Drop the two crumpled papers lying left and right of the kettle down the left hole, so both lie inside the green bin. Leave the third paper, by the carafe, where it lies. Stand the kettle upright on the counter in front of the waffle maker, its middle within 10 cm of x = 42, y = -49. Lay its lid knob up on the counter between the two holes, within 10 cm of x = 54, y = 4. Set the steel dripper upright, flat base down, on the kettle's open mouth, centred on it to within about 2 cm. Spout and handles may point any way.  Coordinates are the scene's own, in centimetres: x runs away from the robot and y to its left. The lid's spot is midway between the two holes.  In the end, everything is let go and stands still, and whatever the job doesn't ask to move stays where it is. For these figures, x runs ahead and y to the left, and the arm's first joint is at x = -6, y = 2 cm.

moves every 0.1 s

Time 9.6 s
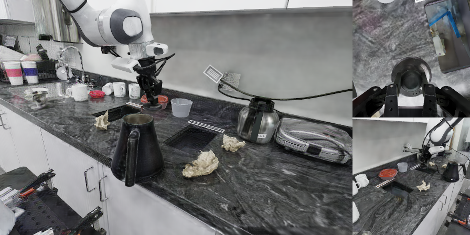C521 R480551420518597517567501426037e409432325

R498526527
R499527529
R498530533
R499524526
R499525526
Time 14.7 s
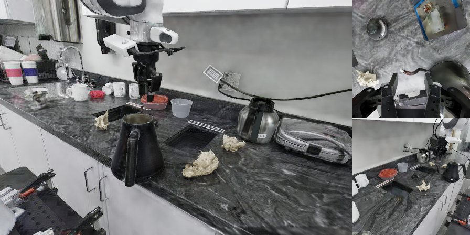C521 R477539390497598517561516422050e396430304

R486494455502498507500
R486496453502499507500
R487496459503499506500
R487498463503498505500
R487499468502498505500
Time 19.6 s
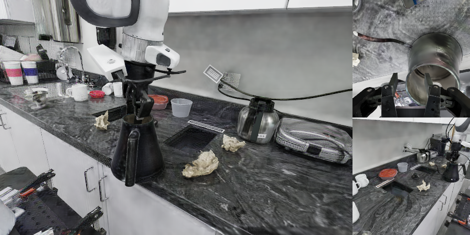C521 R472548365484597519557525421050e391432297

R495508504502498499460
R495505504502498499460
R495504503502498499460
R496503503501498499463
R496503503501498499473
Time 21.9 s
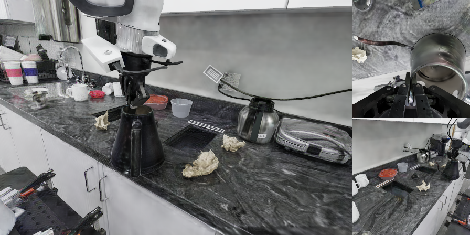C521 R470543367484596521560526424006e387433293

R503482497498502500495
R503483498
R503487499
R501493499
hold
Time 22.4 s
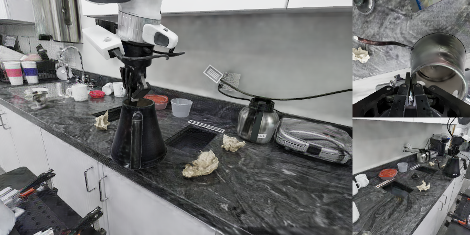C521 R471538367485597521559525423006e386434292

R500503498
R500504498
R501504499
R500504500
R500504500
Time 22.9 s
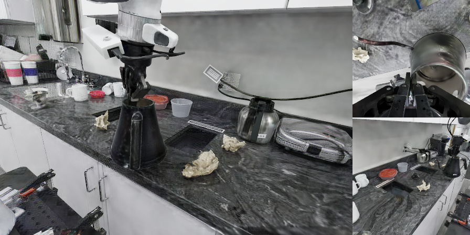C521 R471538366485597520558525423006e385434292

R500503500
R501502500
hold
hold
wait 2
R514494499
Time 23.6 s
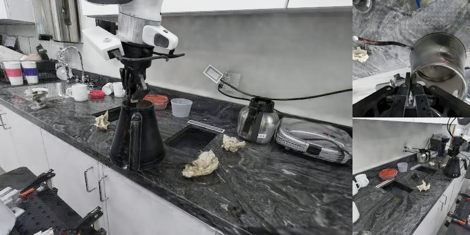C521 R471539366484597520558525423006e386433293

R527487496
R540482494
R548479492
R550479491
R538485493498500503495
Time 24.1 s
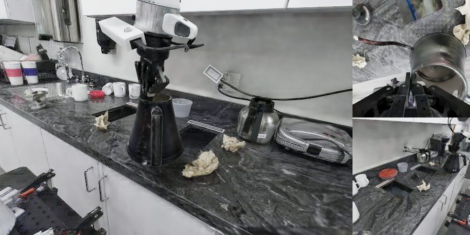C521 R484533364487597522558525423006e391432296

R538487493498499503495
R540489493498499503495
R545488492499499502495
R538490493
R540492493
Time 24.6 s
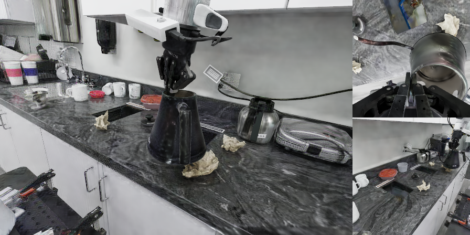C521 R497530361488597521558524422006e399431302

R541494494499499503495
R546494494500499503495
R538495497500499503495
R540497497501500503495
R542498498501500503495
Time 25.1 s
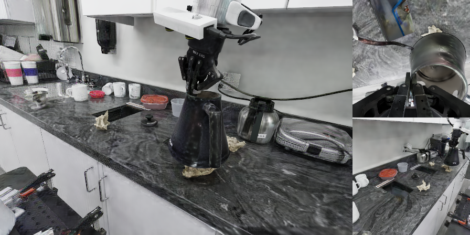C521 R512528357487597519559523422006e410431309

R547497497501500503495
R539497497501499503495
R541499497
R543500497
R548500497
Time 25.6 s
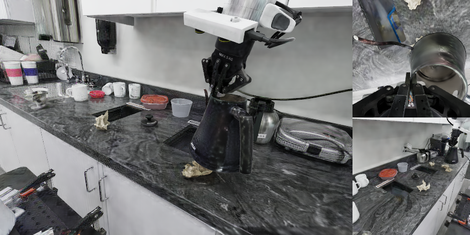C521 R526529355486597520559524423006e421433317

R540500498
R541504498
R543507498
R547509497
R539507498
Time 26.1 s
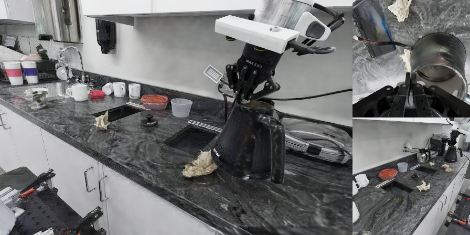C521 R540531352486597520559524423006e433438324

R540511497
R540515498
R543518498
R535515499
R535518500
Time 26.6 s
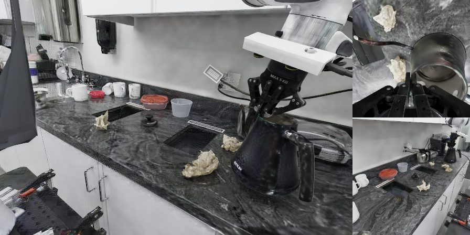C521 R553538349486597520558524422006e446446329

R532518501
R531517503
R525513503
R520512504
R516510505
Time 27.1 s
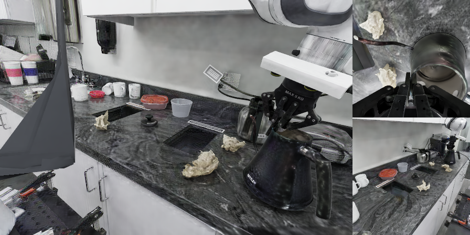C521 R562545347485597519558524422006e454453330

R512508506
R509506506
R506505506
R504505507
R502505507
